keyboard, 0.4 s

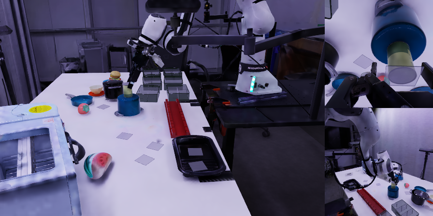R -159 396 1251, -41 91 -6, 16 1 -99, 70. Camera 534, 0 38 92, 100 0 0

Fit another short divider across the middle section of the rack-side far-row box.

> d8 f1 k2 j11 x1
